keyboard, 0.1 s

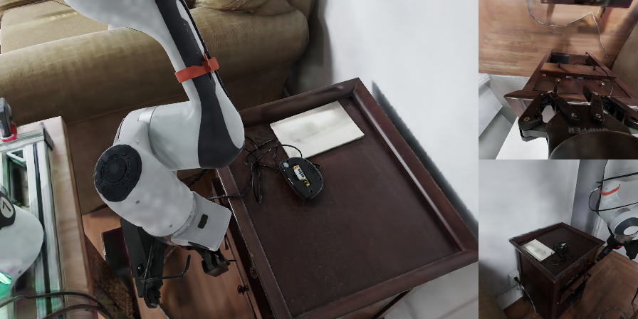R -41 749 290, 30 95 7, -36 5 93, 66. Camera 1026, 0 83 55, 100 0 0

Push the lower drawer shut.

> w1 z4
